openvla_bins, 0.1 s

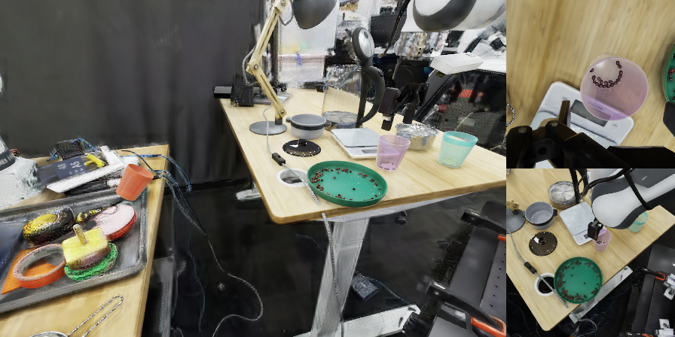R 372 -108 635, 1 87 49, -85 26 -45, 89. Camera 341, -1 -87 -49

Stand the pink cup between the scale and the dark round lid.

128 137 133 128 128 128 255
